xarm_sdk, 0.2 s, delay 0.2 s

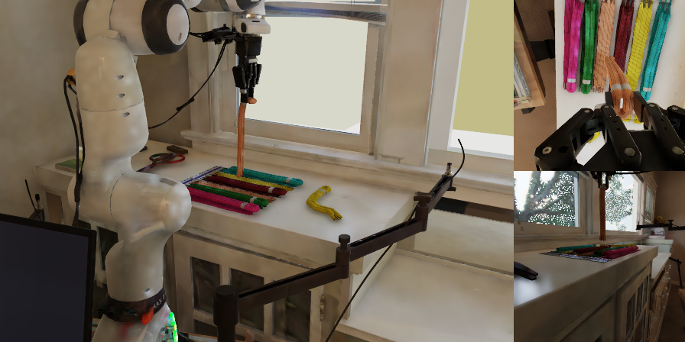R 503 -95 280, -3 2 -100, 99 -17 -3, 30. Camera -790 -459 513, 92 24 -32, 25 -97 1
arm.set_servo_cartesian([503.4, -95.1, 279.7, -178.4, -0.7, 80.3])
arm.set_gripper_position(290)

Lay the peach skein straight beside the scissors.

arm.set_servo_cartesian([521.2, 35.2, 272.0, -180.1, 0.3, 113.1])
arm.set_gripper_position(0)
